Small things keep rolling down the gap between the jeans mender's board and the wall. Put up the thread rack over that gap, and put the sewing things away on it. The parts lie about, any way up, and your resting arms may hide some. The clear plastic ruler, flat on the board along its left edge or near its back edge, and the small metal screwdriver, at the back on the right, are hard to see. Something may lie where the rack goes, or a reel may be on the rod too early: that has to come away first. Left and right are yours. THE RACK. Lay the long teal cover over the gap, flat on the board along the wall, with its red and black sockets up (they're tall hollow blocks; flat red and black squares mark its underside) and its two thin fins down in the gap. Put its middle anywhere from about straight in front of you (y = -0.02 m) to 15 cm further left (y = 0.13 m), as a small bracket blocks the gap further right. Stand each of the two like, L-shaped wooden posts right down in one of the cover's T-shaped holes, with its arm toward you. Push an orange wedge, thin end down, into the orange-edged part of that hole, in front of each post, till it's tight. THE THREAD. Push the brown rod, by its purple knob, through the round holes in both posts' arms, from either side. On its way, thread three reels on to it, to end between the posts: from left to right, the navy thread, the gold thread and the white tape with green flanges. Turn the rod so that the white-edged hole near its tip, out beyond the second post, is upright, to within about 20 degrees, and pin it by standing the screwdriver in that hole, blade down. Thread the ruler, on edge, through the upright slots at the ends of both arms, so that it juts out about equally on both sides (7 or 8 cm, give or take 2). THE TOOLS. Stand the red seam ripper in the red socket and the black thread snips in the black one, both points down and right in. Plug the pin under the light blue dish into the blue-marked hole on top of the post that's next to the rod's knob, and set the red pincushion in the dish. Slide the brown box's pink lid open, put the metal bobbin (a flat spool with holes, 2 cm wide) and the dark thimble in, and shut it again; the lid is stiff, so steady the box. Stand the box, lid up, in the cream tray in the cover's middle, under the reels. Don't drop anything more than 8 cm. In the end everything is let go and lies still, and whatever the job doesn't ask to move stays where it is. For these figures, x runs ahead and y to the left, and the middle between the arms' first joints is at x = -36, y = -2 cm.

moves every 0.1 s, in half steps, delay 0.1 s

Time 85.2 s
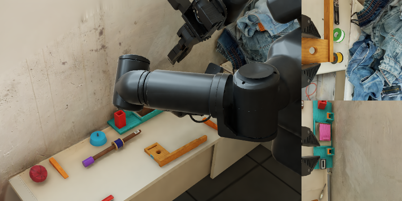C538 R521670527468586539577500564020e612589542 L577709526565546561570495429052e488634433

L479460474508488463490
L476462476508488463490
Re500488496 L474462475506488462490
Re500488496 L472464479504488462490
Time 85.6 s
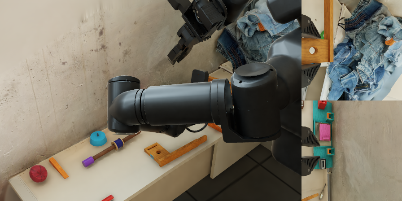C538 R521670527468586539577500564020e612589542 L572700520569524568572479434052e486641422

L474464479504490462490
L474464479504490462490
R515504508493496507510 L474466479504488462490
R533508513488494515510 L476466479502488462490
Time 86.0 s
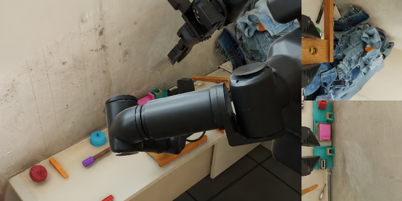C538 R521670527465586537576503565022e617589543 L567691517567502574569462438052e486648413

R554514524484494520522 L476466479500490462490
R562518524479490526517 L476460478500492462490
R569524529479488526527 L476458478500492462490
R571526529481488526520 L476458478498490462490
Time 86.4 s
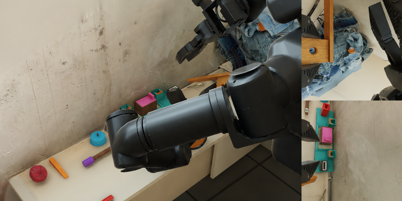C538 R530671531449582525569522569043e637594548 L562685513561487578561446442052e488652407

R569530533485488525532e656564490 L478462478497492466490
R567534537488488521524e641562474 L480464478497494470490
R555532530490490515516 L483470484496494476490
R547536533497490510529 L483470488496494478490
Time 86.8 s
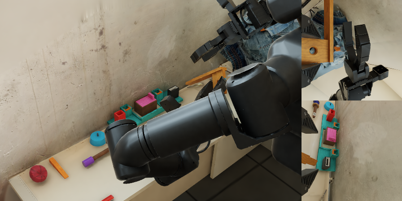C538 R543677537432573511554540574078e667605546 L557677509551475582549430448052e488654400

R545544537503488508525 L479468492496494476490
R550550543505488507518 L475468491497494474490
R534532525502494502507 L487480493497498486490
R513544513509494493507 L480480502496496483490
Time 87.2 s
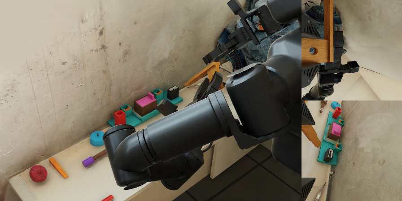C538 R552685544428569507546540579102e677610542 L553672507544470585540422452052e488653396

R496562498517486490506 L467474511490494475490
R497562494513488489505 L473472507494496477490
R484552480516488485500 L466474515492494475490
R465546470522486480500e414504534 L453474527485490470490
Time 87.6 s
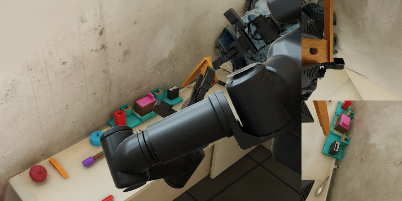C538 R550695543433574510542526587108e670610545 L545669510534469589528413459052e487652394

R473528471513490487500e439508522 L472478517492494483490
R469518469513490487500 L472478523492494483490
R461522466520490480500 L454484536482488476490
R465512466513490487500 L469478525489492485490
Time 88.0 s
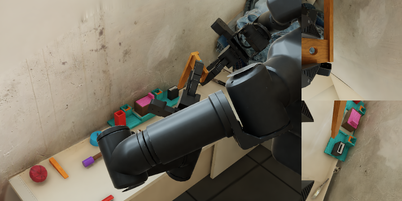C538 R543701537442580516538508592108e656610549 L536667516522475594516405472052e486650393

R476510478507492491500 L471478525491492487490
R480512484509496489500 L456488540482488482490
R480506482507496493500 L465482533487490487490
R489504489 L463480532489490491490
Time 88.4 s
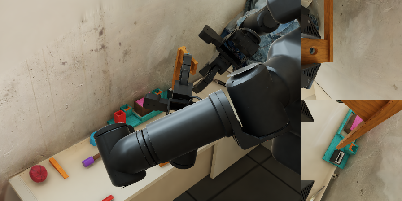C538 R539702533447582519534500594108e644609551 L530664523514483598508402481052e485648394

L451492543481486488490
L456484542485488490490
L466486537491492493490
L469496533492492497490
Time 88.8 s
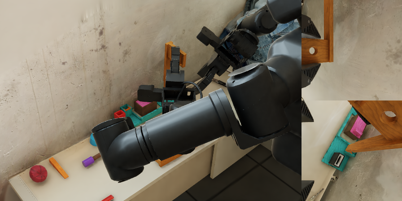C538 R539703533447582519534500594108e642609551 L521664530504495600501400495052e484647397

L469500529494492499490
L476502524494494497490
L480502520494494497490
L487498513
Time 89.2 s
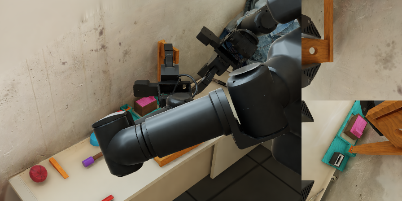C538 R539703533447583519534500594108e642609551 L516665535500499600500400499052e484646400

L491500509
L493506507
L495506508
L495506510
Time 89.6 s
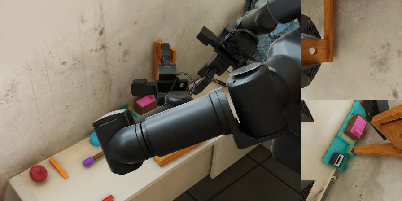C538 R539703533447583519534500594108e642609551 L513667537498500600500400500052e484646401

L493508509
L495506508
L498502504
hold
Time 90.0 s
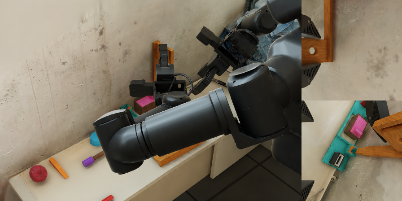C538 R539703533447583519534500594108e642609551 L512668538498500600500400500052e484647402

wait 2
L504500498
L504502496502502502490
L504510498
L502516498
L500518498
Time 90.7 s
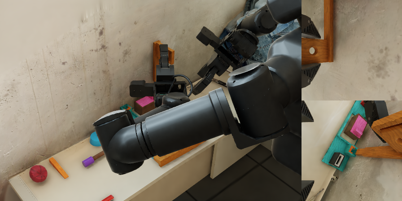C538 R539703533447583519534500594108e642609551 L512669538499499600501400499052e485647402

L502514500
L502516500
L502516500
L502516500
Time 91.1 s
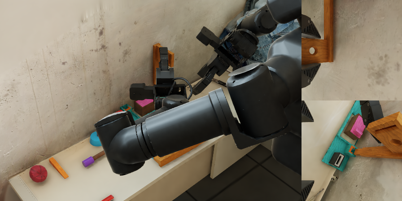C538 R539703533447583519534500594108e642609551 L513671538499498600501400498052e485648402

L500520500
L500518498
L502514498
L502508498
